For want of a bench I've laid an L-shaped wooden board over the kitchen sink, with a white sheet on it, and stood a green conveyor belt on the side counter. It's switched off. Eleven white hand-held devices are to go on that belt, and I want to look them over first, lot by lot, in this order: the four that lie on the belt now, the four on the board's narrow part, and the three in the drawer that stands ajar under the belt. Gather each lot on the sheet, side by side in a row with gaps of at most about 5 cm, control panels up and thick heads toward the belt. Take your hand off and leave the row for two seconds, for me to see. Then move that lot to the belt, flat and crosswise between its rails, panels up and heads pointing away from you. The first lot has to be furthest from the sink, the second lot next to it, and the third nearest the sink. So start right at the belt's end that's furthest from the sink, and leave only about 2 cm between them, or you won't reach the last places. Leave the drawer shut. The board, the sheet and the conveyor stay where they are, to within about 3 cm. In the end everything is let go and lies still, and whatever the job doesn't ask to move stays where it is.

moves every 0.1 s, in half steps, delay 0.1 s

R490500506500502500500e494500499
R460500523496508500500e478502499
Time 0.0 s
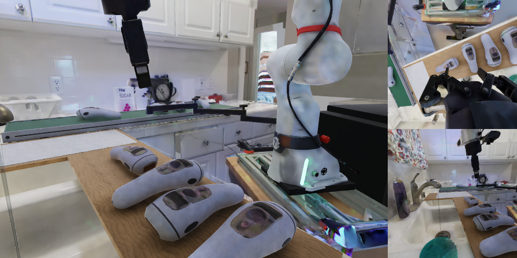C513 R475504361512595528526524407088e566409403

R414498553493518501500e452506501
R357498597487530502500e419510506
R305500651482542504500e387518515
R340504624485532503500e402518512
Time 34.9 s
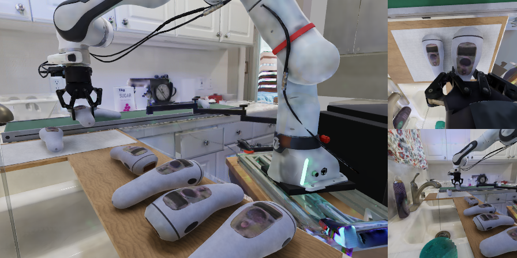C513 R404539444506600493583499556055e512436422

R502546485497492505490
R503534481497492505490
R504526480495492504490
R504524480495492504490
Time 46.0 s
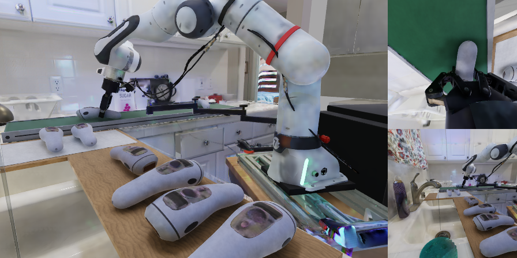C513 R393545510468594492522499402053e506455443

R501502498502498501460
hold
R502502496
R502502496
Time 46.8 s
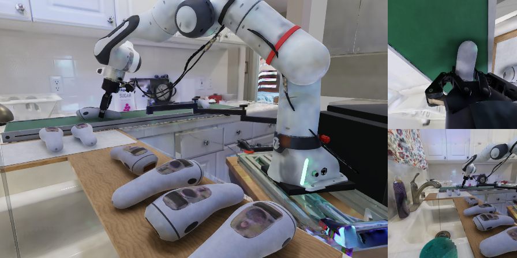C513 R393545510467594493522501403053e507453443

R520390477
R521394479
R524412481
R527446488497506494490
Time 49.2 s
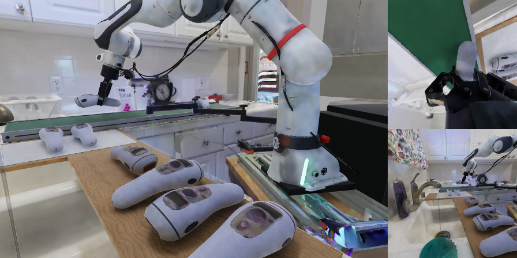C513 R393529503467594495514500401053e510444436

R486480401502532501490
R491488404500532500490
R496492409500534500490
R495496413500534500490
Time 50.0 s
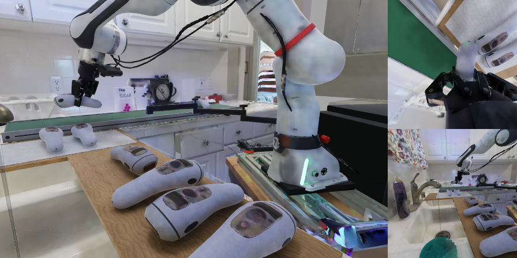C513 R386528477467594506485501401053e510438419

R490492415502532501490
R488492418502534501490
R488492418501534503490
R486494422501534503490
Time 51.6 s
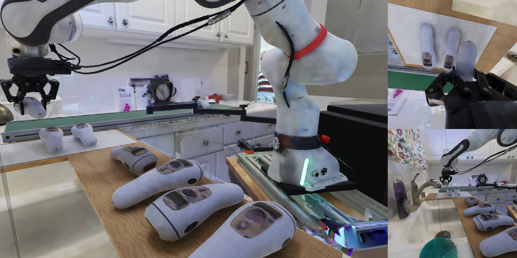C513 R376527422478595523429501430053e508446390

R461566458508526498490
R462582474507520499490
R465592492505512498490
R469596506504506497490
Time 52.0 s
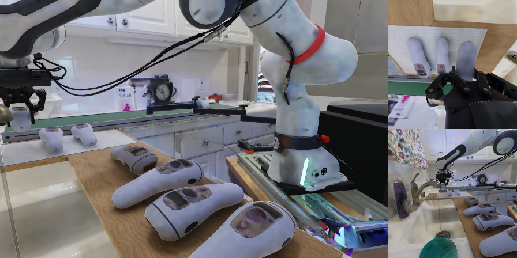C513 R372535415481594528421502439053e503455388

R473586512
R473574512
R474556506
R475542500495500504490
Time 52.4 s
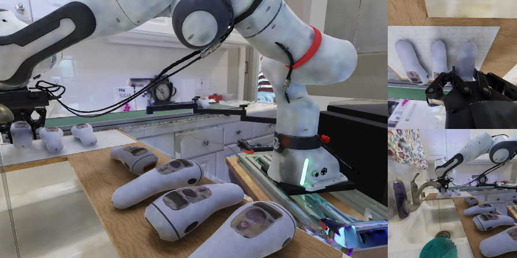C513 R371547417484594531419506441053e500463388

R478526495495500504490
R482516492494500503490
R484510491494500503490
R483508493494500503490
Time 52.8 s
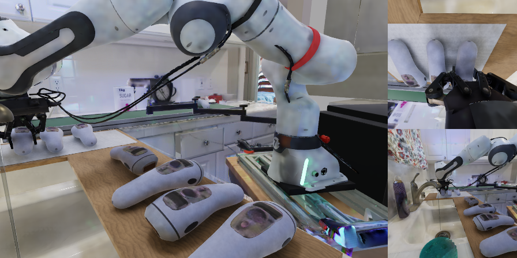C513 R370551418483593532419506441053e498466388

R485508494495500502523
R487510495495500502523
R489510496495500502523
R493510496497500501515
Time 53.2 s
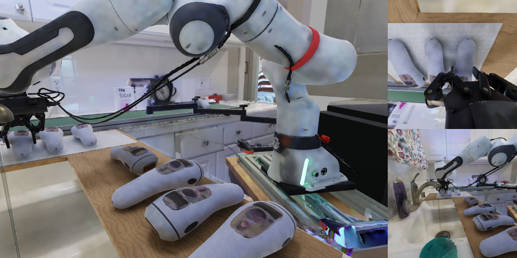C513 R368550417482594530419504441065e498467389

R499512497498500499506
R502510496
R504508497
R503502499
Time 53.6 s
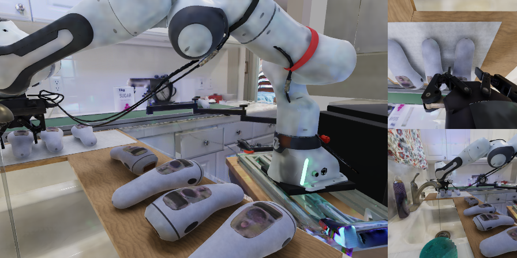C513 R367552417482594529419503441076e497468390

hold
R502496501
R504496502
R504498502
R505484498
R507470495
R510448490
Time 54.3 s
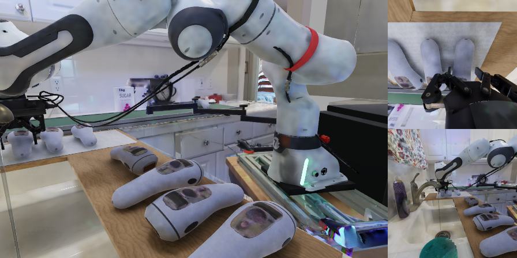C513 R367551417482594529419503441076e497468390

R516426488
R519412486
R525404484
R526428487
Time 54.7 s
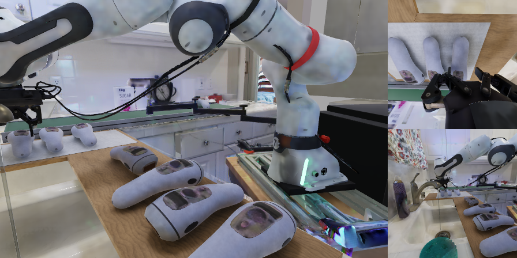C513 R366542415481594528419501441076e498465390

R524456493
R522480501505500496500
R521496507506500494500
R521500507506500494500
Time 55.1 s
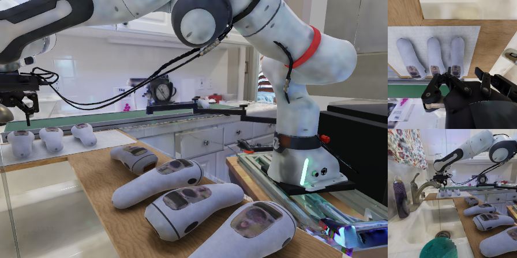C513 R367537413481594528419501441076e500462389

R518498505505500496500
R512494502
R509492500
R505492498
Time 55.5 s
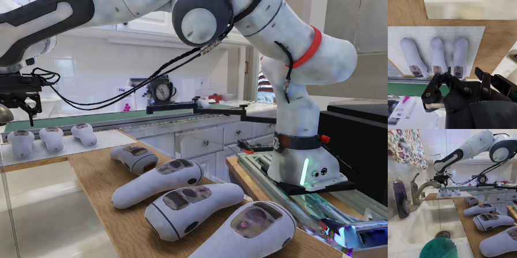C513 R369537414483594530419504441076e500461388

R503494499
hold
hold
hold
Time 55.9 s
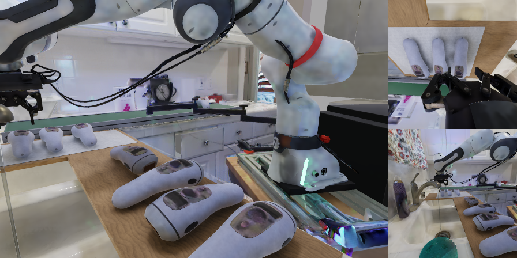C513 R370536414483594530419504441076e501460388

R498504499
R498504499
R498502499
R496502498
R496502498
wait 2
R498502508e497502505
R500504534498500499500e496500516
R502508574499504497500e491500534
R507510625497506496500e484498558
R514512674495508493500e482496582
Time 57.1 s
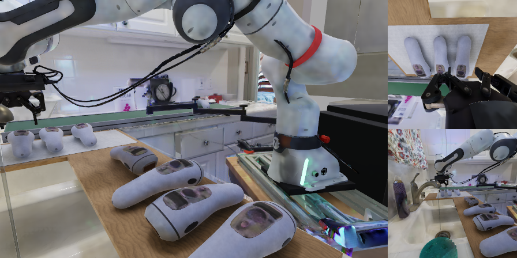C513 R370537419484594530418505443076e500460390

R525514715492510493500e482494602
R540512746490512492500e486490620
R557508769489514494500e495486634
R579506783488514493500e505484644
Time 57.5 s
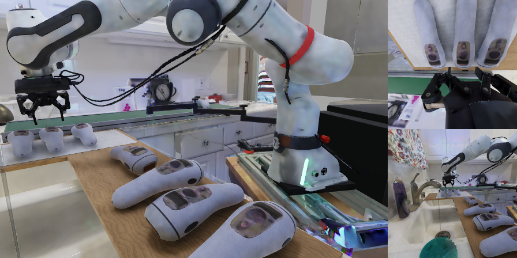C513 R375540451491595530414508449076e498460404

R560500698490510497500e507486604
R575500704489510499500e516484607
R598498716489510499500e526482615
R633498756488514498500e540482634
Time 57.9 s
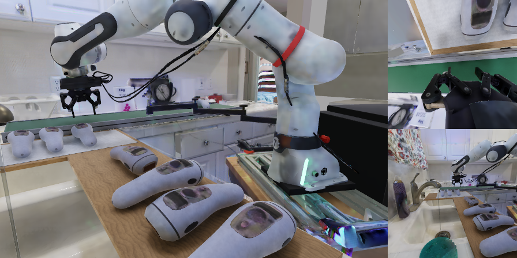C513 R389541493497597526411509456076e499458425

R609498700489510499500e535484606
R635496716488512500500e548482616
R656490718490512501500e562480616
R693486739490514501500e579476626
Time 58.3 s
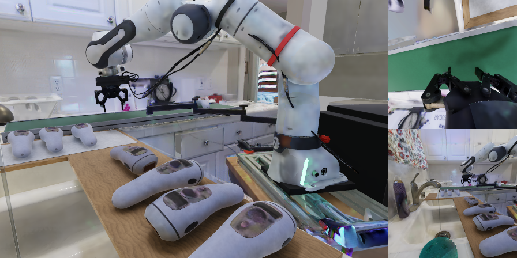C513 R409541529500598522408508463076e505457443

R651488677492510502500e564480595
R674486678491512504500e576478594
R689482670493512505500e586476588
R723478680494512506500e603474591
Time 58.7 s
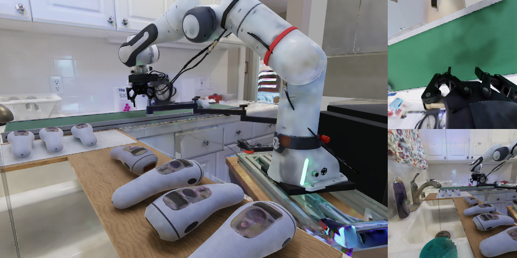C513 R437539560501598518405507469076e516455459

R674484632494510506500e581478568
R687480628496510507500e589478563
R690478619496510507500e593478556
R709476618499510506500e600478555
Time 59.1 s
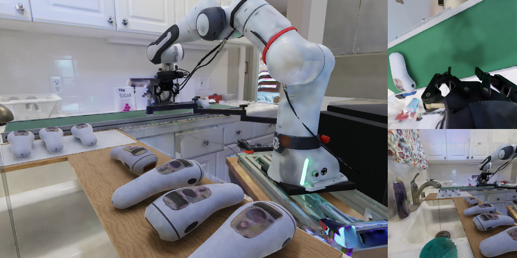C513 R467535583500599516403504475076e530453470

R725476615499510506500e606478552
R721474601499510506500e605478542
R695476578502508505500e593480531
R659480556500506504500e576482519
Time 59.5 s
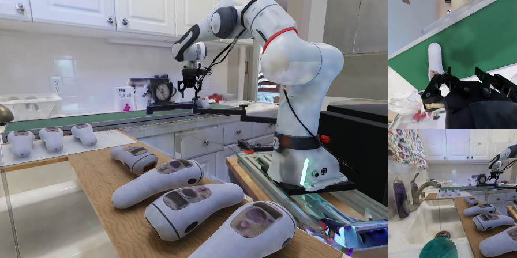C513 R497532599499599516402502481076e542451477

R616486534501504503500e558484511
R573494520e538488505
R538500505e521490500
R516504500
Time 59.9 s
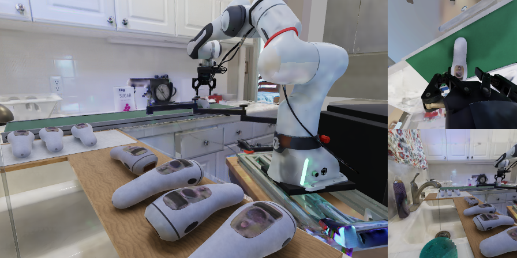C513 R515529605498599517401501483076e551450480

R509504496
R511504497
R516504500
R518504501
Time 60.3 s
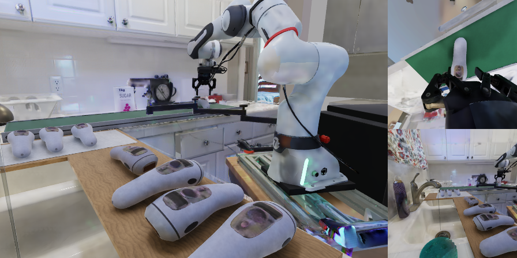C513 R514529605497599516402500482076e551449480

R518502501
R514502503
R510500503
R503500504
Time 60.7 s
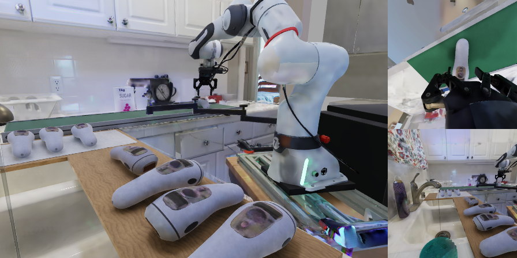C513 R516529605498599516401500483076e552449480

hold
hold
hold
R496520498500498500500
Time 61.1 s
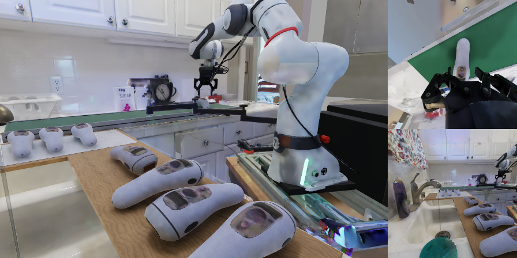C513 R516529605498599517401500483076e552449479

R495538493500494500500
R494556494
R495564497
R495564502
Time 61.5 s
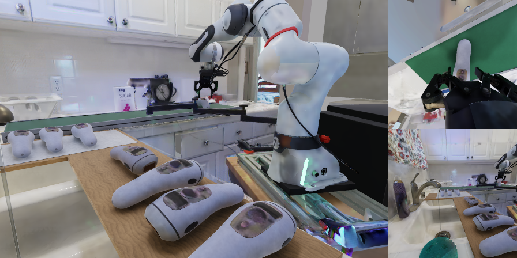C513 R517535604498599516402501481076e552449480

R493564508
R491556511
R491548513
R491532513
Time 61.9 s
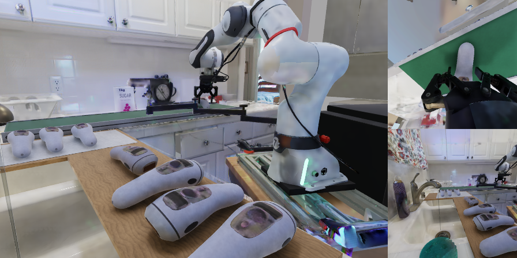C513 R517542604498599516402501480076e552450480

R491520513
R491510511
R491508511
R491508511502500501460
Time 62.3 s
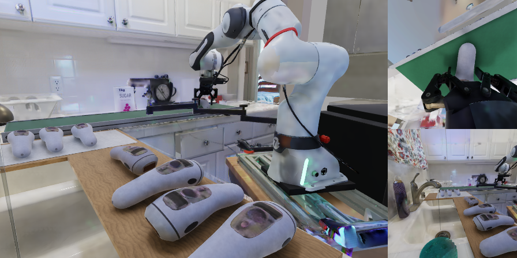C513 R517544604498599516402501480076e552451481

R491508511502500501460
R491508511502500501460
R494508511501500503460
R497506510499500502460
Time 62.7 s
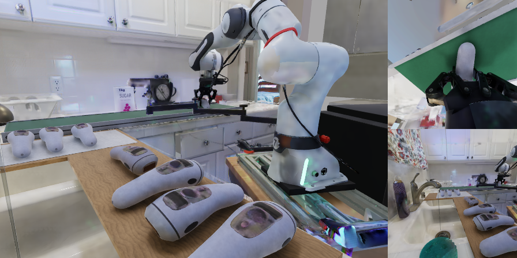C513 R516544604497599517402501480052e552452481

R497506510499500502460
R498506508499500502460
R497506505
R499506502
